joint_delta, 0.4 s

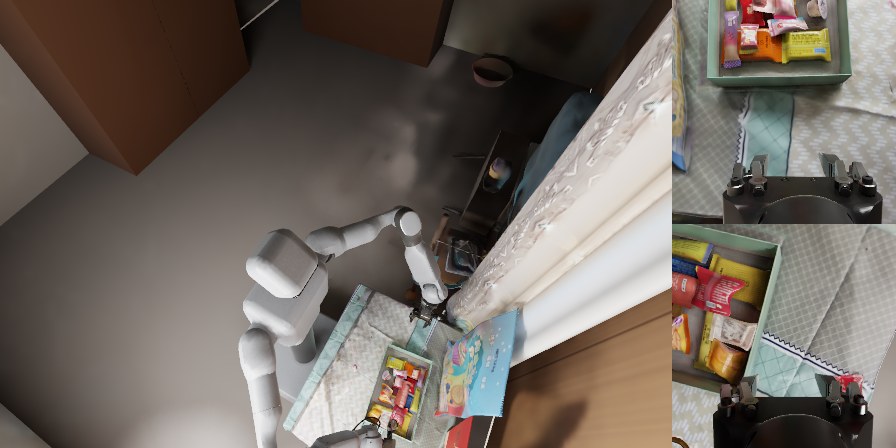R joints 18 44 -89 85 114 -41 19, 473 -224 104, 8 12 -99, 35 -93 -8, 64. L joints -33 -42 108 -81 -43 12 39, 461 301 130, 0 -20 -98, -100 -8 2, 56. Camera 367 -347 1858, -25 47 -84, 88 47 0

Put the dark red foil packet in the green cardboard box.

R566507335433420512354499 L500500500500500500500501
